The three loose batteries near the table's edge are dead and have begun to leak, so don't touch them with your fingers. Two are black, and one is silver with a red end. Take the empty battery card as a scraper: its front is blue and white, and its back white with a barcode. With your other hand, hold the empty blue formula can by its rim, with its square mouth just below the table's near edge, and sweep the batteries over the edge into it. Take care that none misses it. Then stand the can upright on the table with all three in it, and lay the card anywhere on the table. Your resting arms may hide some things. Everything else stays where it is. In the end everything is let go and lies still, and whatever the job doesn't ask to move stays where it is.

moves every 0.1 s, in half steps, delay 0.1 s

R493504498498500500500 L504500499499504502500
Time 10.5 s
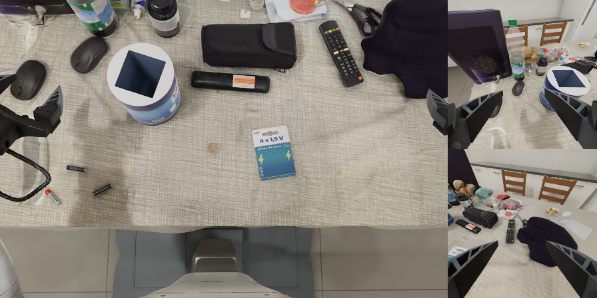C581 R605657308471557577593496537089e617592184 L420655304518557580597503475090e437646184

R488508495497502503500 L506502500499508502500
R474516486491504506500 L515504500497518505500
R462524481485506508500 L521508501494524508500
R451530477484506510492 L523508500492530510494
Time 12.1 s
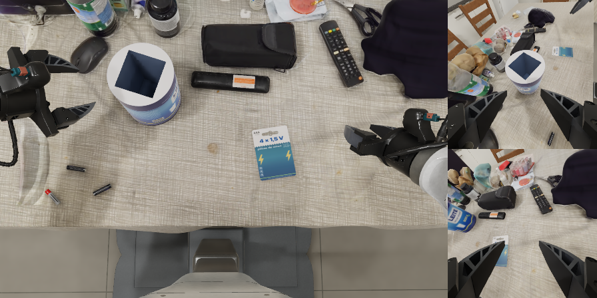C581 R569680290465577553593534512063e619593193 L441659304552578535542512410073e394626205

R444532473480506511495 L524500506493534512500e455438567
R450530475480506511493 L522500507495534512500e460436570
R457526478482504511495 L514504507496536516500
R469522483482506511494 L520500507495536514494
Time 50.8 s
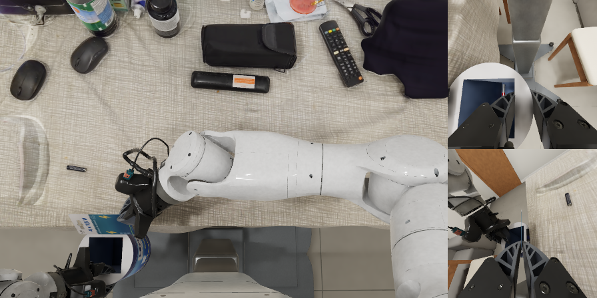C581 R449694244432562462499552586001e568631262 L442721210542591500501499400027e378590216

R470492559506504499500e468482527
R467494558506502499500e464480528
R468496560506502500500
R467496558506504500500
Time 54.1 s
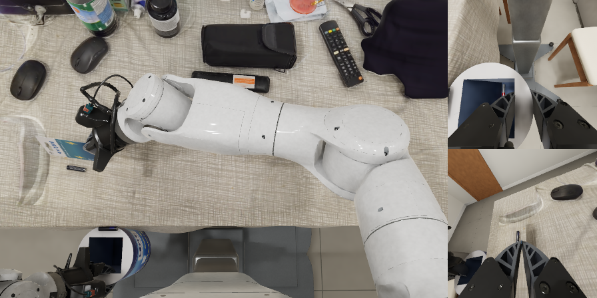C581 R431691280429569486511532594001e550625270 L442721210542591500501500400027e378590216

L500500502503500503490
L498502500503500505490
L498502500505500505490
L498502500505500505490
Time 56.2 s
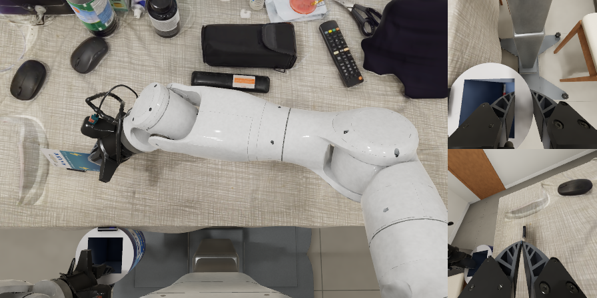C581 R435691273430568481508534594001e554626269 L441722211534594507501507400027e378592217

R536502446492492500500
R534502448492492500500 L498498500
R528502458492492500500
R524504465492492500500
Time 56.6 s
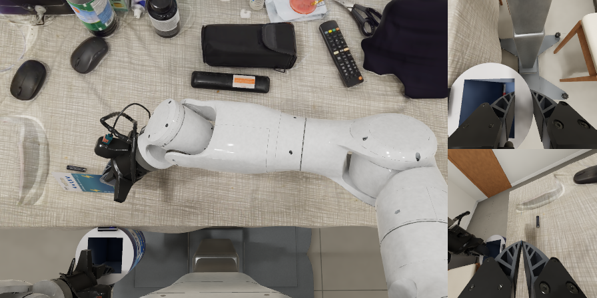C581 R442692262431567473503539592001e560627268 L441722211534594507501507400027e378592217

R518504475494494501500
R515506478496496501500
R513510478
R513512478498498500500
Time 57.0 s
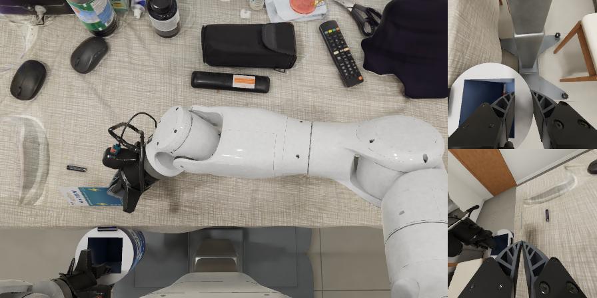C581 R445693257432565468499543590001e563627267 L441722211534594507501507400027e378592217

R512514481
R508514483
R506510490
R505510495
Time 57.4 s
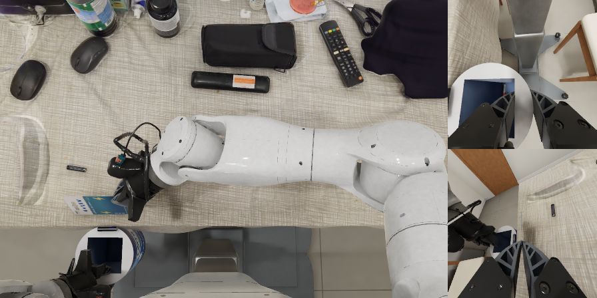C581 R446695253432565467498544590001e564629265 L441722211534594507501507400027e378592217

R503510497
R503510497
R504508501
R502508501
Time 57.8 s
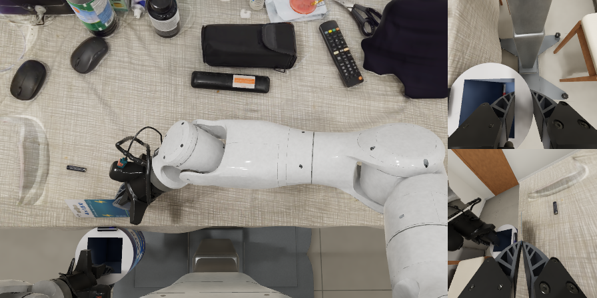C581 R447697251432565466498544590001e565629265 L441722211534594507501507400027e378592217

R503512503
R501510504
R500506500
R500504500
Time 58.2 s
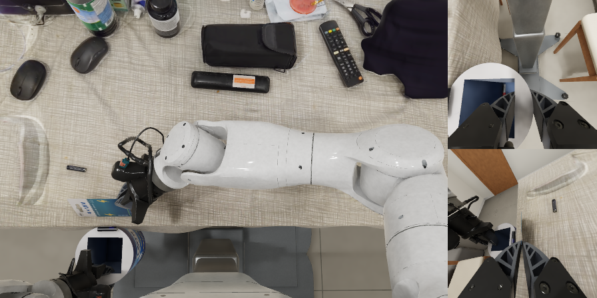C581 R447699252432565467498544590001e565630265 L441722211534594507501507400027e378592217

hold
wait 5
R500502500
R501500498
R502500491
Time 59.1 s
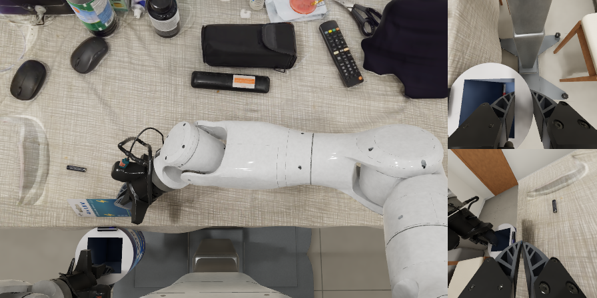C581 R447699252431565467498544590001e565630264 L441722211534594507501507400027e378592217

R501498487
R503498479
R503498472
R502498468
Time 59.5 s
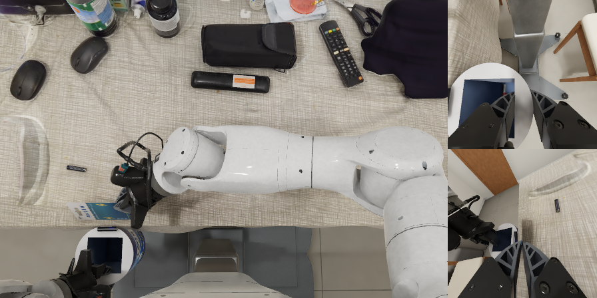C581 R447699250431565468498543590001e565630264 L441722211534594507501507400027e378592217

R502498468
R502498468
R500496469
R499494471
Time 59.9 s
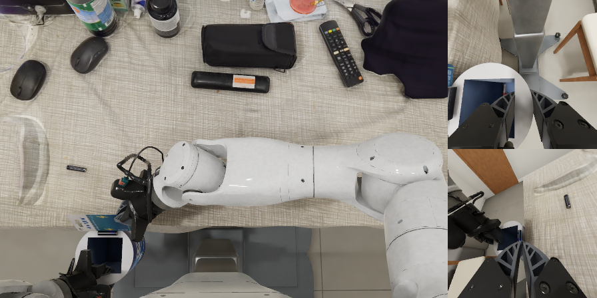C581 R447699243432566467499543590001e566632262 L441722211534594507501507400027e378592217

R499494471
R500494477
R499494482
R500494492
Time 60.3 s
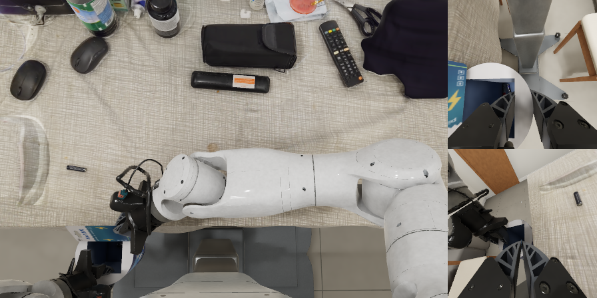C581 R447699238432565467498544590001e566634260 L441722211534594507501507400027e378592217

R499494496
R500486506
R499476511
R489468530
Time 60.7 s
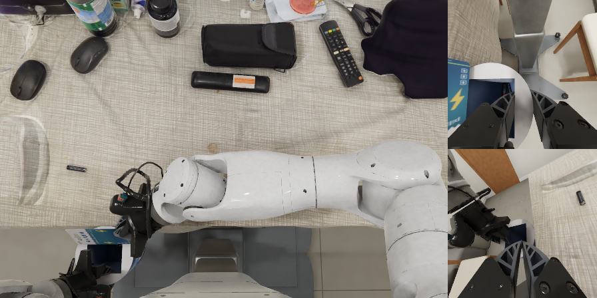C581 R448698237432566467498544590001e566634260 L441722211534594507501507400027e378592217

R484466541502502501500
R475472556504504501500
R471482563
R468486568502504501500
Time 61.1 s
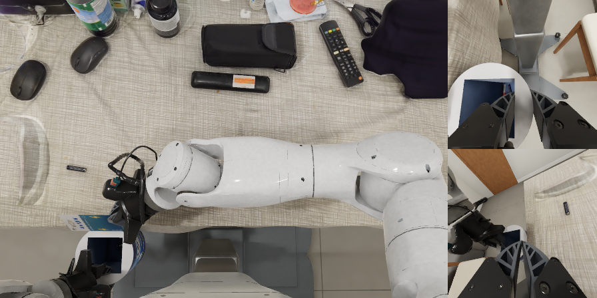C581 R445694245432566469500542591001e564631263 L441722211534594507501507400027e378592217

R468488570504506501500
R467488566504506501500
R467490566504504501500
R470490559502504501500
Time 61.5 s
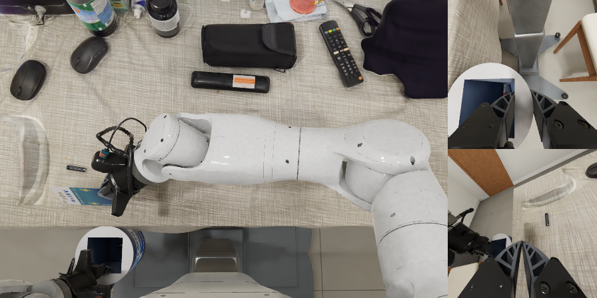C581 R439693258431568473503540592001e559629266 L441722211534594507501507400027e378592217

R473488554505504503500
R478488543505504503500
R482490535504504501500
R483490531502504501500
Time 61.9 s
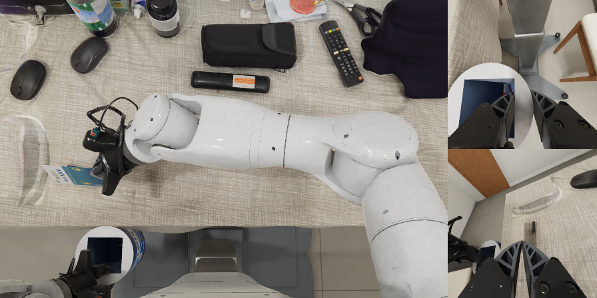C581 R435693268431568477505537593001e554627268 L441722211534594507501507400027e378592217

R485490529504504501500
R485490529504504501500
R485490529504504501500
R485490529505504503500
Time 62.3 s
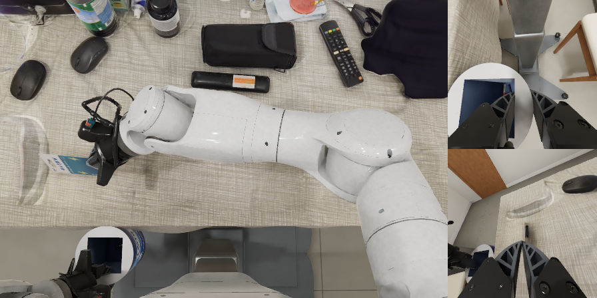C581 R433693273430569481508534594001e551626269 L441722211534594507501507400027e378592217

R486490524
R488490519502504501500
R492490510
R493490506
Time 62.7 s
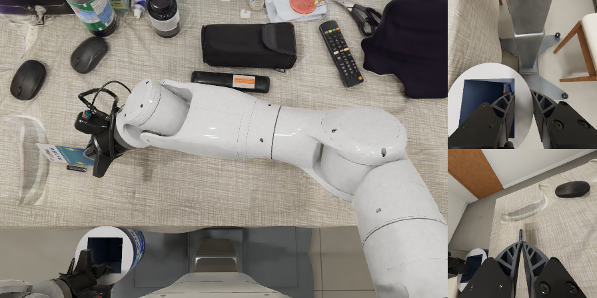C581 R431692278430569484510532594001e549625270 L441722211534594507501507400027e378592217

R491492506e494490508
R490492511500502502500
R493492512
R494492508
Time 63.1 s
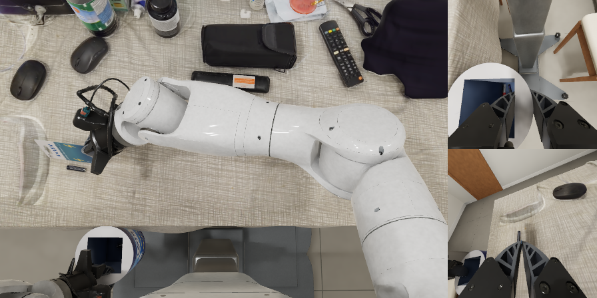C581 R430692279430569485511531594001e548625270 L441722211534594507501507400027e378592217

R492492508
R493492504
R494492501
R496492499
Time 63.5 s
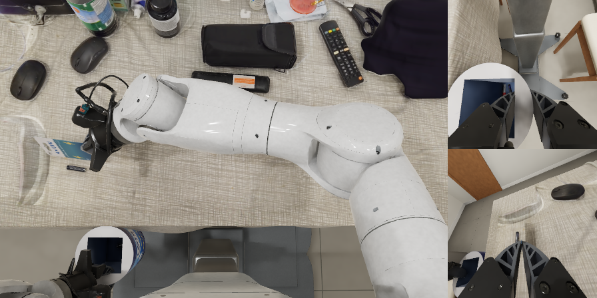C581 R430692281430570486512531594001e547624270 L441722211534594507501507400027e378592217

R496492499
R496492501
R496492501
R498492499
R498494499
hold
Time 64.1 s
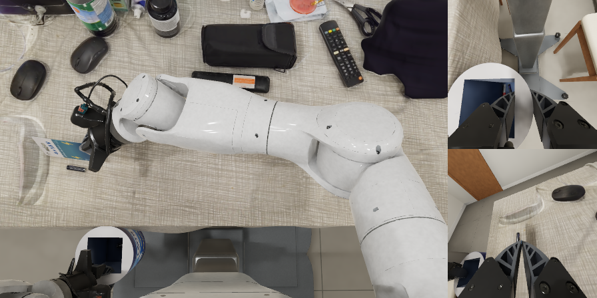C581 R429691280429569485511531594001e547624271 L441722211534594507501507400027e378592217

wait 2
L498500499
L493500498
L484500494
L473502492
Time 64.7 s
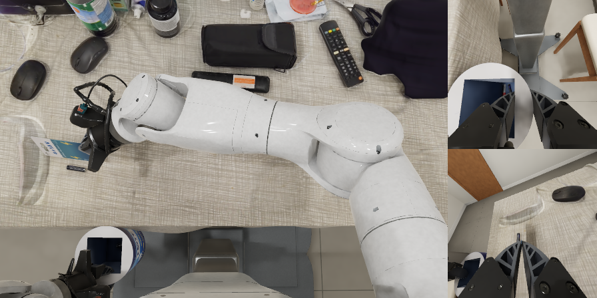C581 R429691280429569485511532594001e547624271 L441721211534594507501508400027e378591216

R500506502 L463504493
R500510502 L461504491
R499518496 L461502491
R498526490 L463502491
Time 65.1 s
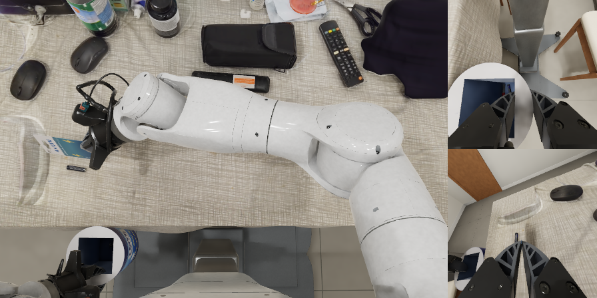C581 R429692281429569486512531594001e547624270 L435721211534594508501508400027e377588213

R498528482 L465502492
R496524476 L467502492
R493514465496496501500 L467502492
R491508457492494500500 L465502492
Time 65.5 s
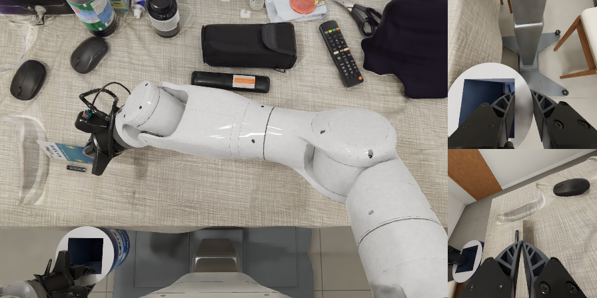C581 R429697278429569485511532594001e546626269 L429721211534594508501508400027e377585210

R492504451492490500500 L467502494
R491502447492488502500 L469502493
R493502446492486502500 L474502496
R493502446492486500500 L477502498
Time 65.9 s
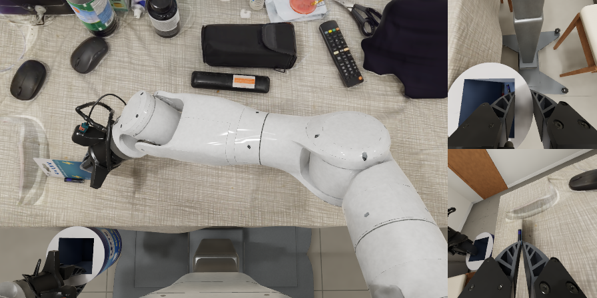C581 R428698271430568478507537593001e545627268 L425721210534594508501508400027e377584207

R495504448492490500500 L483502498
R497504447492492500500 L487502499
R498502445492494500500 L492502500
R497500447494496501500 L492502500
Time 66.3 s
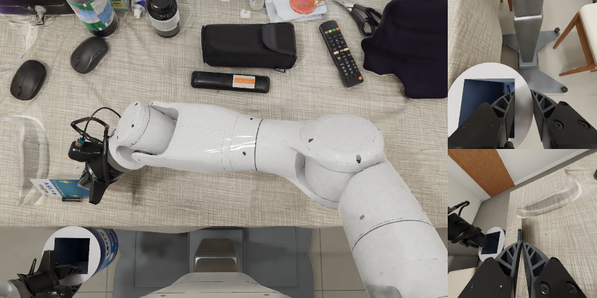C581 R427698260432566469500542591001e544628267 L422721210534594507501508400027e377583206

R498500451 L494502500
R501502454 L494502500
R502502458 L494502500
R502502460 L494502500
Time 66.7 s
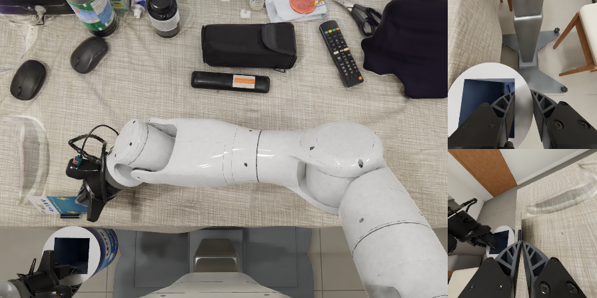C581 R427698252431565467499544590001e545631265 L422721210534594507500507400027e377583206

R501500465 L496502499
R501500465
R501500465
R501500465
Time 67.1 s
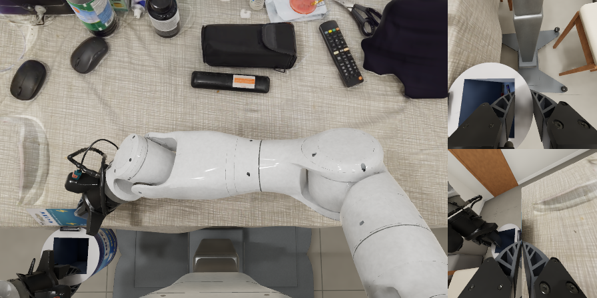C581 R427698245431565467499544590001e546633263 L422722210534594507500507400027e377583206

R501500465
R502500467
R502500468
R501500473
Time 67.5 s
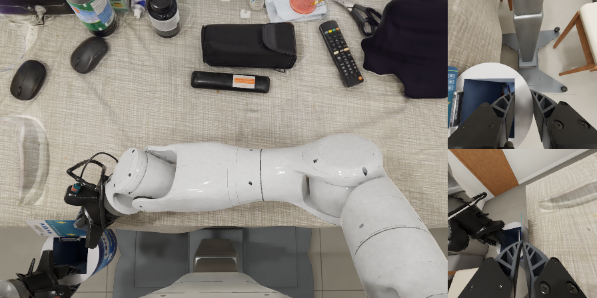C581 R427698240431565467499544590001e547634261 L422722210534594507501507400027e377583206

R501502479
R500502485
R500494494
R501488498
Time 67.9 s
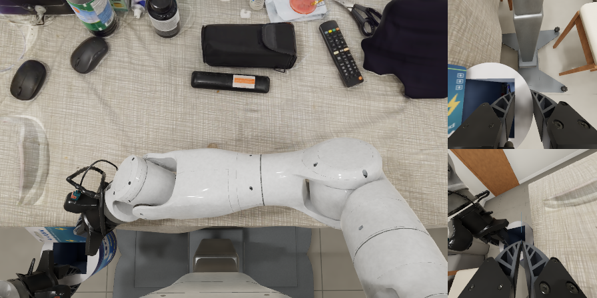C581 R427698237432565467499544590001e547635261 L421722210534594507501507400027e377583207

R506478509
R510474516
R516476523500504500500
R520482524500506500500
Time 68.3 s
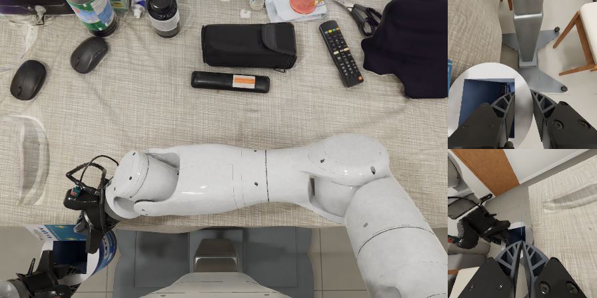C581 R429694239432565467499544590001e549634262 L421722210534594507501507400027e377583207

R522490523498506500500
R522494521498506500500e527490510
R523496519498506500500
R522498515500504500500
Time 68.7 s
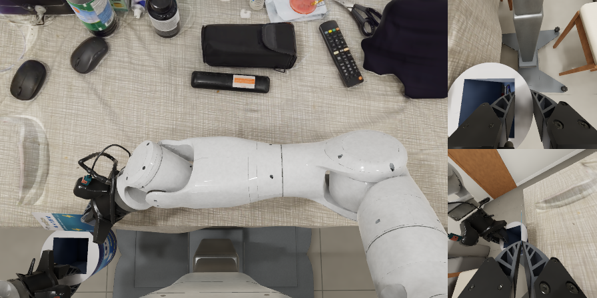C581 R433692244430565470503545589001e555633263 L421722210534594507501507400027e377583207

R520500515498506500500
R519496518498506500500
R518498516498506500500
R516498513
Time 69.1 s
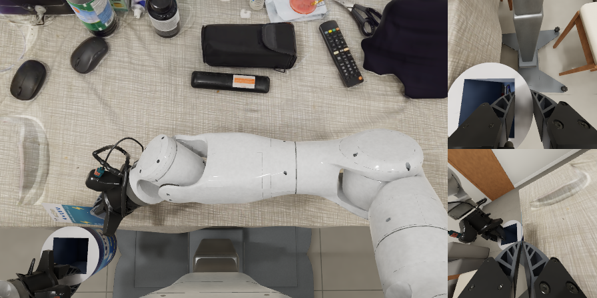C581 R437692247429565472507546589001e559632263 L421722210534594507501507400027e377583207

R513498509498504500500
R505498503
R503498503
R505498503500502500500
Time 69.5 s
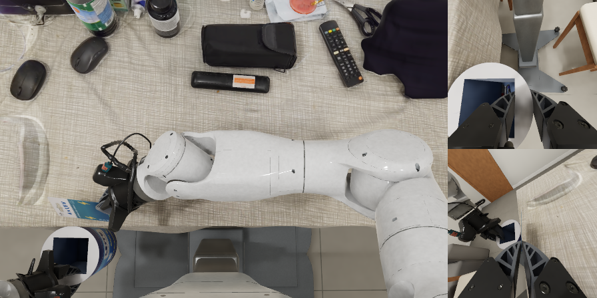C581 R440692249428564473509547588001e562632263 L421722210534594507501507400027e377583207

R508498506
R507498504498502500500
R504498501
R502498500
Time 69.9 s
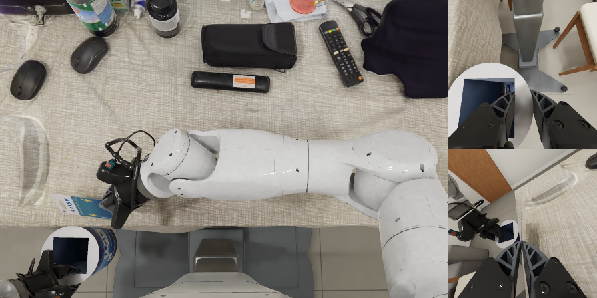C581 R441692251428565474510547588001e563632263 L421722210534594507501507400027e377583207

R502498500
hold
hold
hold
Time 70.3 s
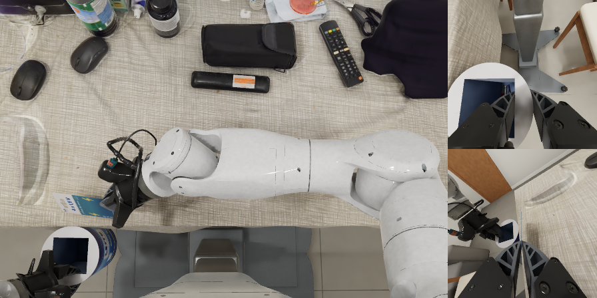C581 R441692251428564474510547588001e564632263 L421722210534594507501507400027e377583206

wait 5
R507500504498504500500 L499498496
R514500507496506501500 L499496494
R528506513492512502500 L497488488498500500490
R540506521490514502500 L498480482
R554510526486518503500 L498464482496500499490
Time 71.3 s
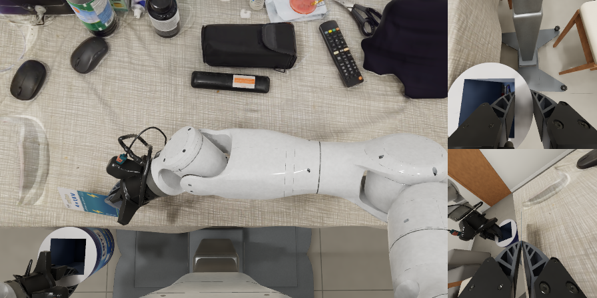C581 R445692253426562476514551585001e569632261 L420721210533594507500507400027e377581204

R557508531484522504500 L497450486
R564512531484522502500 L494438493
R562510532484520504500 L495430495
R561514530483522504500 L492426494
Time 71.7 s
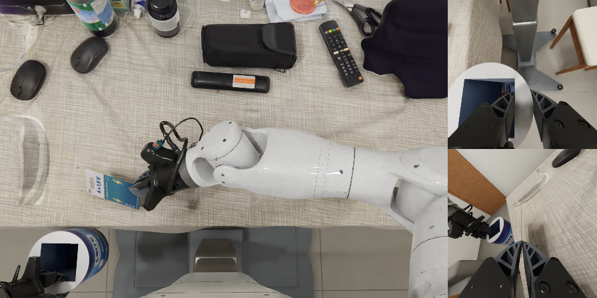C581 R457693259421557480524560576001e580631256 L419710208533594506500506400027e380571193

R559518528483522504500 L492426492498500499490e531428459
R553526524483522506500 L492428492e533428469
R549532523483522506500 L493428489
R536534513484516504500 L491428490
